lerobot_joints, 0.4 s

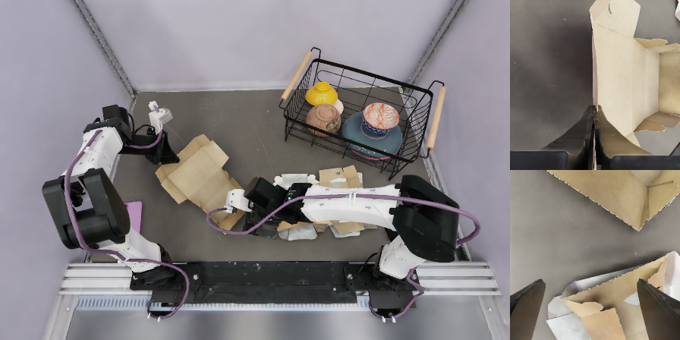R joints 65 95 57 -22 3 -18, 169 17 63, 23 42 -88, 97 -17 17, 91. L joints 16 93 69 -50 48 42, 330 290 143, 37 -66 -66, -61 -70 36, 2. Camera -109 19 850, 48 3 -87, 0 -100 -4
{"right_j1.pos": 65.1, "right_j2.pos": 95.5, "right_j3.pos": 57.1, "right_j4.pos": -22.3, "right_j5.pos": 2.7, "right_j6.pos": -18.2, "right_grip.pos": 99, "left_j1.pos": 16.4, "left_j2.pos": 93.1, "left_j3.pos": 69.0, "left_j4.pos": -50.4, "left_j5.pos": 47.7, "left_j6.pos": 41.8, "left_grip.pos": 2}

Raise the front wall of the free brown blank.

{"right_j1.pos": 63.9, "right_j2.pos": 94.6, "right_j3.pos": 66.6, "right_j4.pos": -27.7, "right_j5.pos": -9.0, "right_j6.pos": -31.5, "right_grip.pos": 100, "left_j1.pos": 18.4, "left_j2.pos": 103.5, "left_j3.pos": 62.5, "left_j4.pos": -39.3, "left_j5.pos": 51.0, "left_j6.pos": 46.8, "left_grip.pos": 0}
